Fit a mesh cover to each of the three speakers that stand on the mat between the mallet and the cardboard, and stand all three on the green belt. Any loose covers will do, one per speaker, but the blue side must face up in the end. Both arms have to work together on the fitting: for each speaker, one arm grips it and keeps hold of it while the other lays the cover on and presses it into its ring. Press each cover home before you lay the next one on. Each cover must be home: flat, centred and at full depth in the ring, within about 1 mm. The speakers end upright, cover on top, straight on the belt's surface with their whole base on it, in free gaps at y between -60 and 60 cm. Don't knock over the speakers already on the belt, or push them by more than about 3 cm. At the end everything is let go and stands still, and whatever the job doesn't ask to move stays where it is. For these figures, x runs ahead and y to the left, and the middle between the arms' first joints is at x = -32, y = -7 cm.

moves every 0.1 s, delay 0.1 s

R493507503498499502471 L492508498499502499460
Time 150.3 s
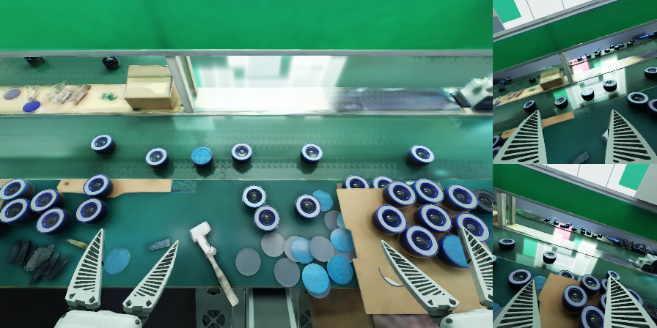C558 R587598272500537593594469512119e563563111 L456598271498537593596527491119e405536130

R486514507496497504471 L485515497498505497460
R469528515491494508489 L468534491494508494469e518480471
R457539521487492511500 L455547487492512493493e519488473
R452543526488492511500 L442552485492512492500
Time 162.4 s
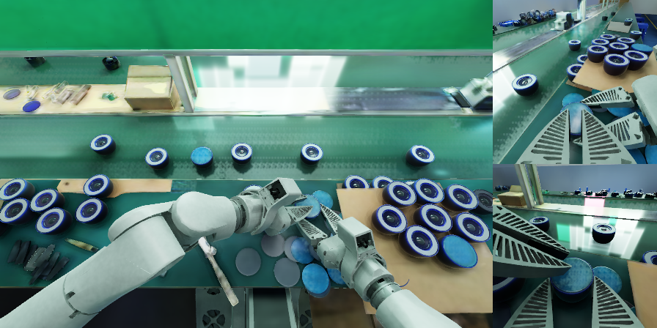C558 R549642299474557578595500532070e563596150 L545628299572561532541500409020e417568220

L458488478
L466495482
L477499486
L490501492
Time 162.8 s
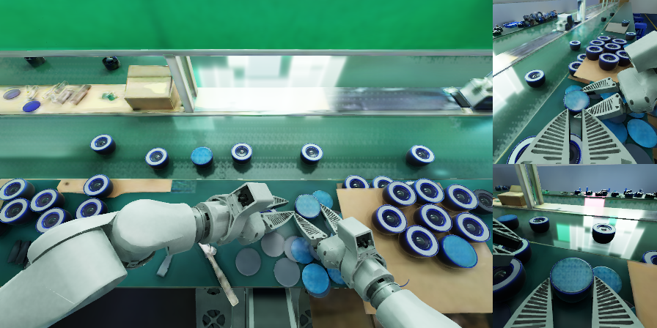C558 R549642299474557578595500532070e563596150 L531622293572562532541500409020e407561212

L498502496
L501501498
L501501498
L501501498
L501501498
hold
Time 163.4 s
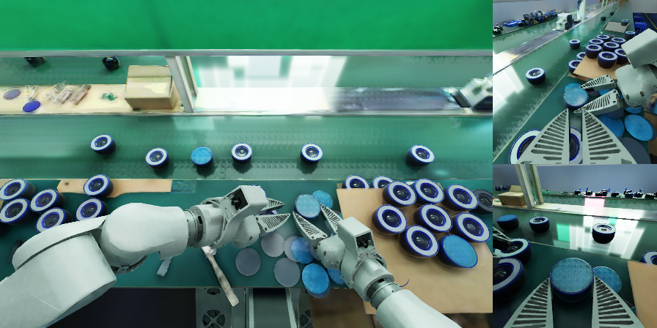C558 R549642299474557578595500532070e563596150 L529622292572562532541500409020e405559210

hold
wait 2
R501494501 L500500500500500500540
R501489502 L500500500500500500540
R506476512 L500500500500500500533
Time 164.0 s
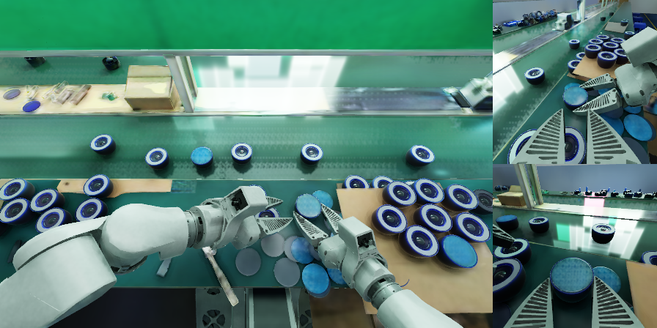C558 R549640299474558578595500532070e564596152 L529623292572562532541499409048e405559210

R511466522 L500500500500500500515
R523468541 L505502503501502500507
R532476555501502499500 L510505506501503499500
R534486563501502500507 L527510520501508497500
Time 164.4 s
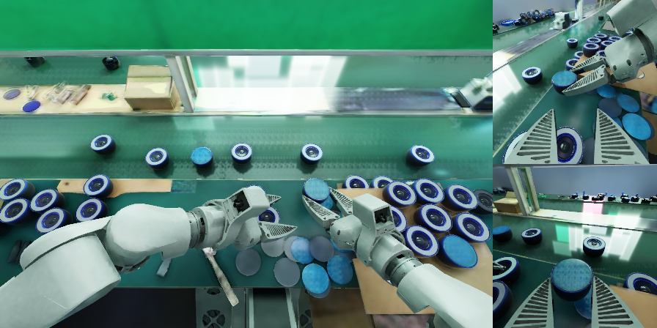C558 R556631310474558577595500532067e567600166 L530624291573562530539499408071e407560212

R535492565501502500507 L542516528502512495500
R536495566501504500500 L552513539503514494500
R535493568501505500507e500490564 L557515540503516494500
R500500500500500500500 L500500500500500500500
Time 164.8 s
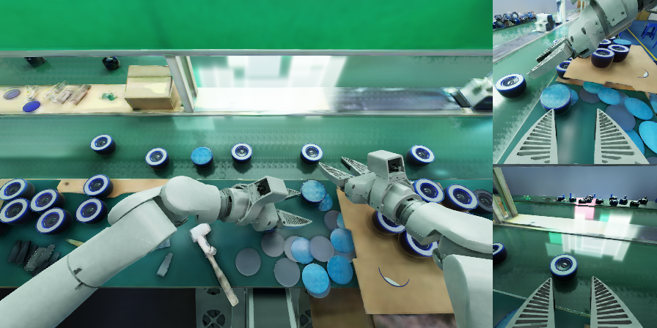C558 R571630336479558578596499527064e571601190 L547634300580558516521498402071e418566225

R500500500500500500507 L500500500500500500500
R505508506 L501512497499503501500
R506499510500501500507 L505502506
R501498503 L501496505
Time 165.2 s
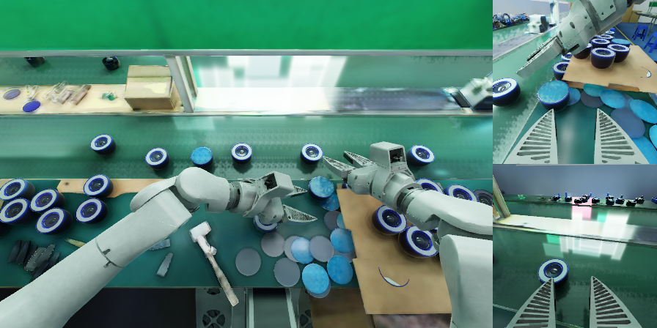C558 R573630338480559578597499526061e571600196 L549636301581557513518497402071e423567229

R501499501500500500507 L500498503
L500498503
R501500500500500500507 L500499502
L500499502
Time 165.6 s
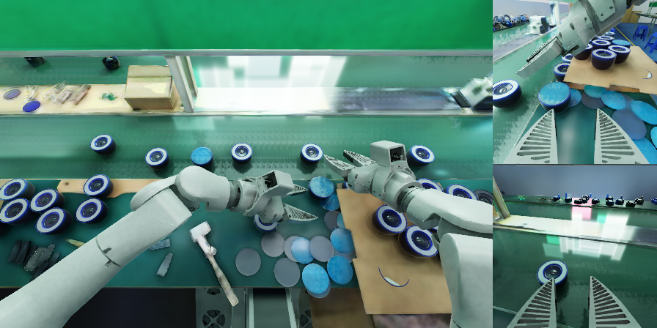C558 R574630339480559579597499526057e571600196 L550636301581556513518497402071e423567230

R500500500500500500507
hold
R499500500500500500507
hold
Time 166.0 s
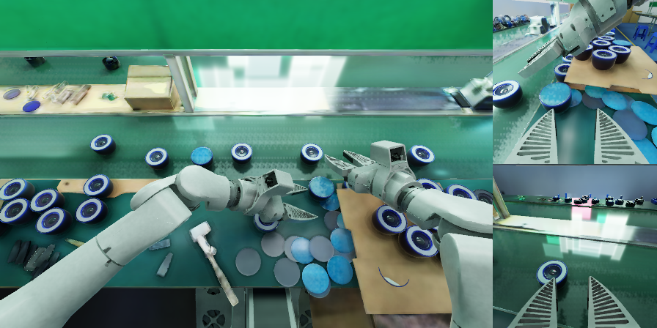C558 R574630339480559579597499525054e571600196 L550635302581556513518498402071e423566230

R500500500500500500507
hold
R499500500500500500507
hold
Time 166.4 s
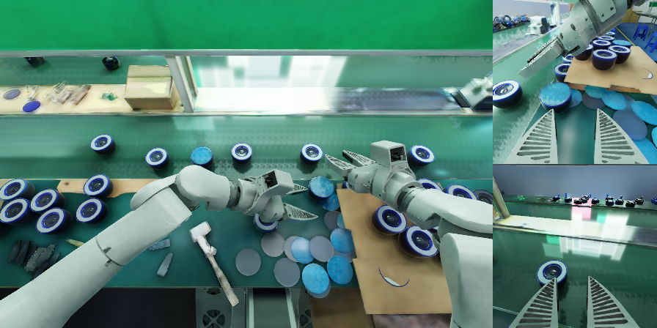C558 R574630339480559579597499525050e571600196 L550635302581556513518498402071e423566230

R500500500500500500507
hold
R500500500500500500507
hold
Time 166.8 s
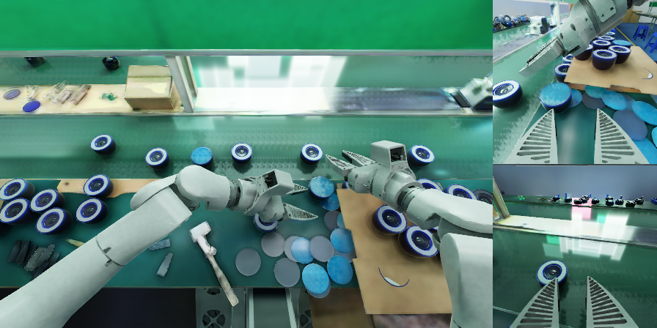C558 R574630339480559579597499525047e571600196 L550635302581556513518498402071e423566230

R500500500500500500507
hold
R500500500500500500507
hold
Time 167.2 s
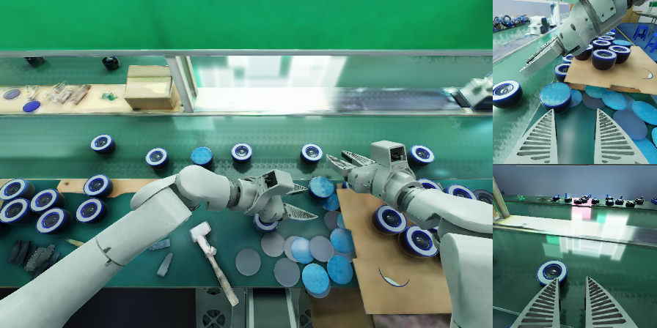C558 R574630339480559579597499525044e571600196 L550635302581556513518498402071e423566230

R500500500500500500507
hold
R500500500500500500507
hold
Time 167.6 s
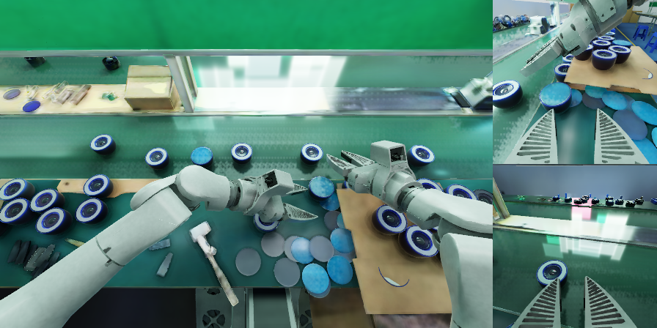C558 R574630339480559579597499525040e571600196 L550635302581556513518498402071e423566230

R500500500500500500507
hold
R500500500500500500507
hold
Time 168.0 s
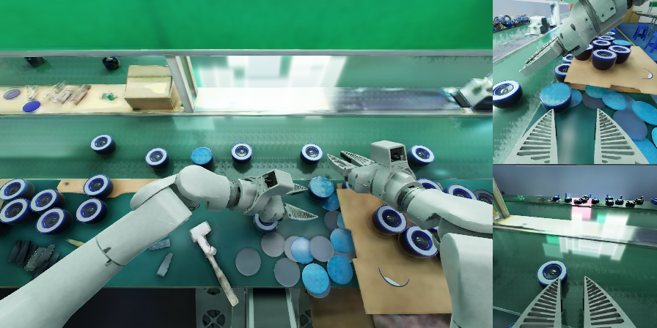C558 R574630339480559579597499525037e571600196 L550635302581556513518498402071e423566230

R500500500500500500507
hold
R500500500500500500507
hold
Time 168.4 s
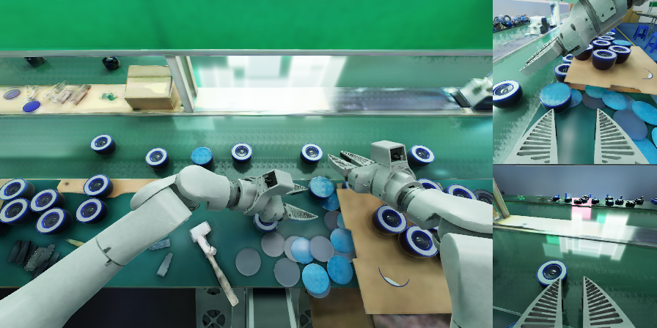C558 R574630339480559579597499525034e571600196 L550635302581556513518498402071e423566230

R500500500500500500507
hold
R500500500500500500507
hold
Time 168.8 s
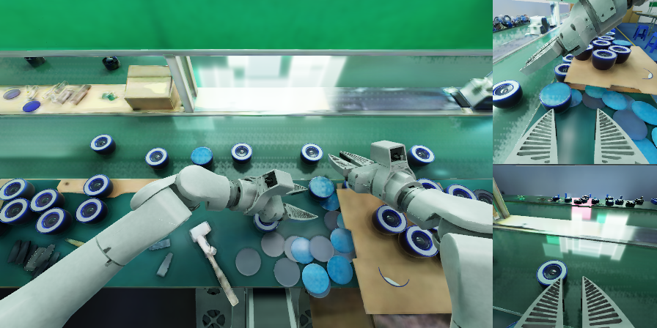C558 R574630339480559579597499525030e571600196 L550635302581556513518498402071e423566230

R500500500500500500507
hold
R500500500500500500507
hold
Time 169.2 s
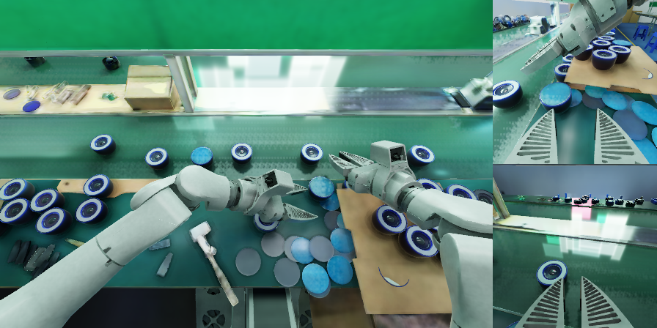C558 R574630339480559579597499525028e571600196 L550635302581556513518498402071e423566230

R500500500500500500507
hold
R500500500500500500507
hold
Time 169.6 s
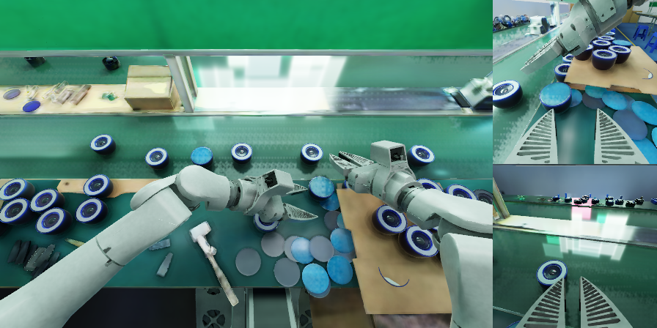C558 R574630339480559579597499525024e571600196 L550635302581556513518498402071e423566230

R499500500500500500507
hold
R500500500500500500507
hold
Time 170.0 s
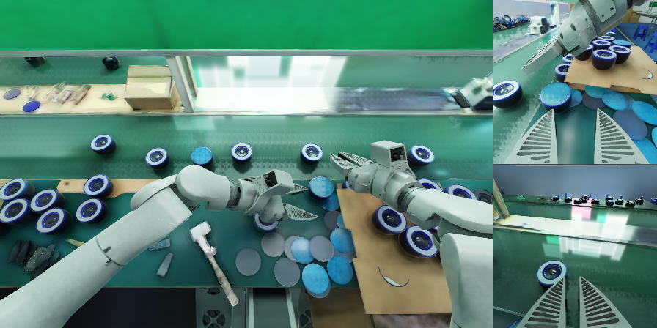C558 R574630339480559579597499525020e571600196 L550635302581556513518498402071e423566230

R499500500500500500507
hold
R500500500500500500507
hold
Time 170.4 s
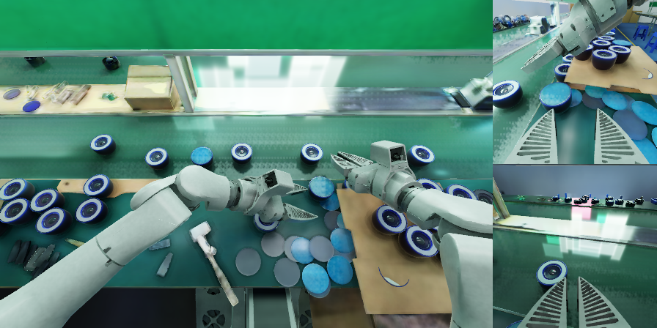C558 R574630339480559579597499525017e571600196 L550635302581556513518498402071e423566230

R500500500500500500507
hold
R500500500500500500507
hold
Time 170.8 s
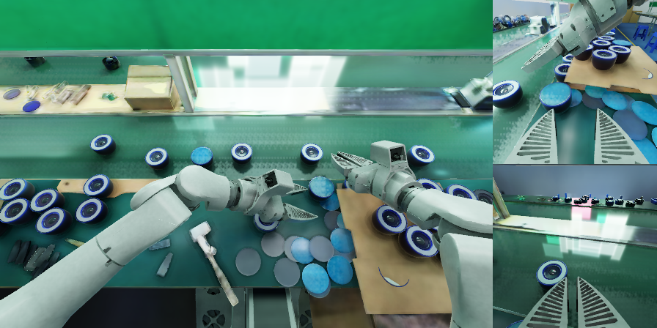C558 R574630339480559579597499525014e571600196 L550635302581556513518498402071e423566230

R500500500500500500507
hold
R500500500500500500507
hold
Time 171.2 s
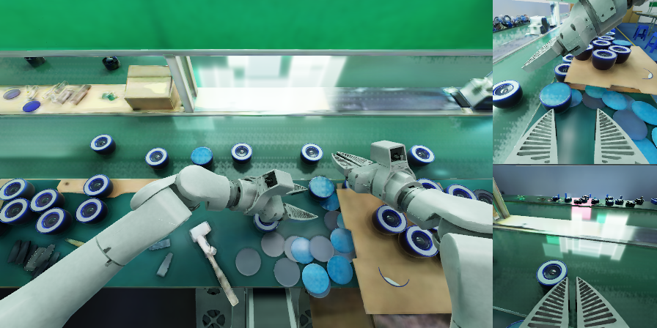C558 R574630339480559579597499525010e571600196 L550635302581556513518498402071e423566230

R500500500500500500507
hold
R500500500500500500507
hold
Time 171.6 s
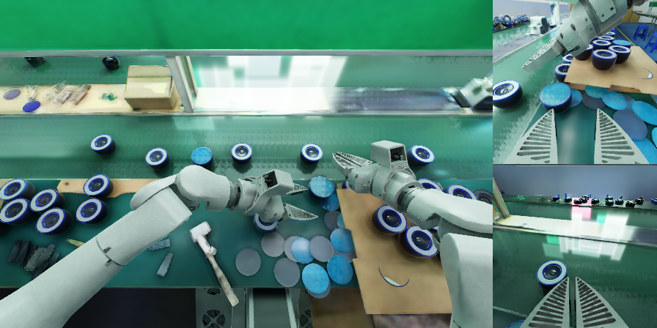C558 R574630339480559579597499525007e571600196 L550635302581556513518498402071e423566230

R500500500500500500507
hold
R500500500500500500507
hold
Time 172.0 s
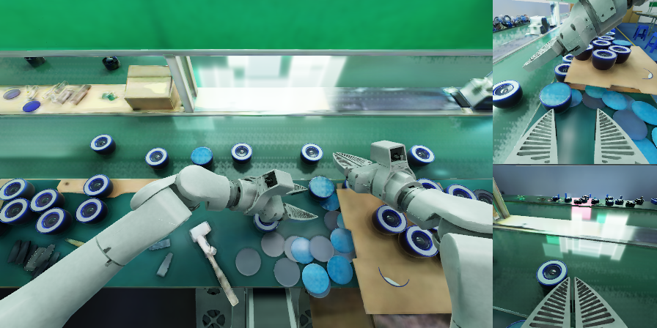C558 R574630339480559579597499525004e571600196 L550635302581556513518498402071e423566230

R500500500500500500507
hold
R500500500500500500507
hold
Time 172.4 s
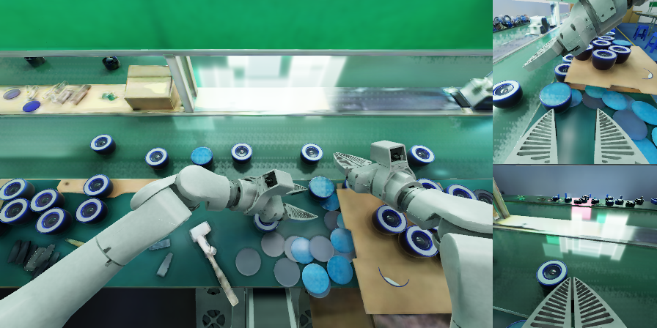C558 R574630339480559579597499525000e571600196 L550635302581556513518498402071e423567230

R500500500500500500507
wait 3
R502498500500500500540 L500499503501496500523
R505496500500500500540 L500497506501493500523
R512490500500500500540 L501498507500486499512
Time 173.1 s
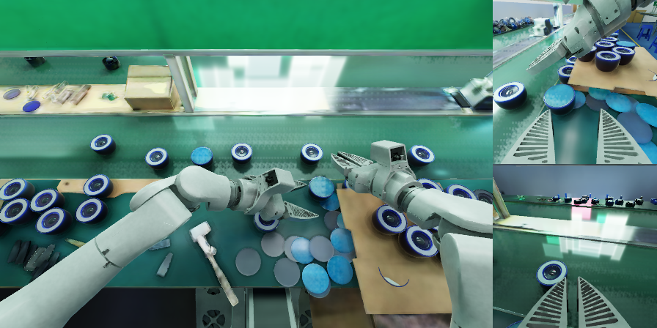C558 R574629339480558579597499526026e571600197 L550634304581556518522499402087e423568228

R518486500500500500540 L502497512501480498500
R520483500500500500540 L507506507500483498500
R519483500500500500529 L513511505499488499500
R515487500500500500514 L517516506499494499500
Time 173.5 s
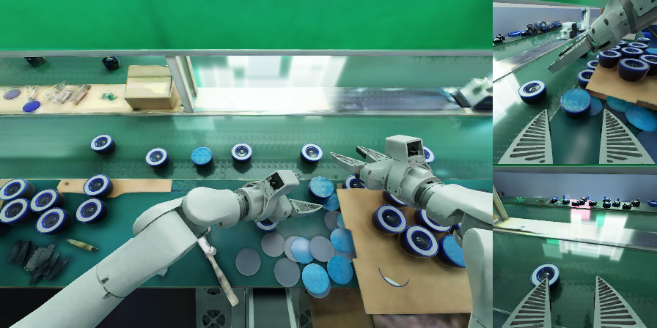C558 R580624339480559578597499526083e575600199 L551633311575554538545501410094e424574223

R511491500500500500505e502498506 L520519505
R506495500e497499504 L517518506
R502497500 L515511508
L510507505
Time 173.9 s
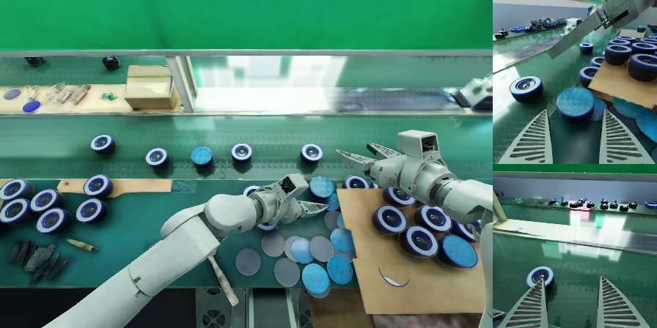C558 R583621339480559578597499526091e577600201 L557641313574554540548500412094e430578224

L506504503
L503502501
hold
hold
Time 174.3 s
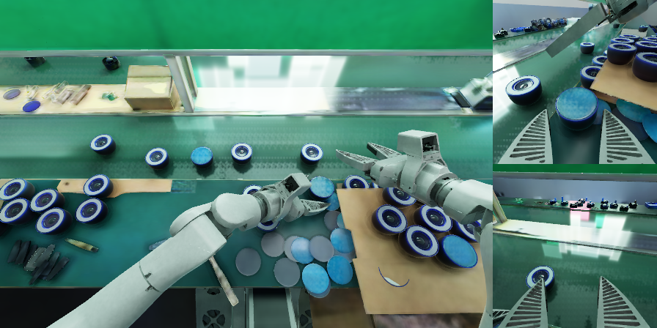C558 R584621339480559578597499526091e577600201 L559642315574554540548500412094e433578225

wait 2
L500500499500499500495
L500500499500499500495
L500501499499500500493
L499501500499500500493
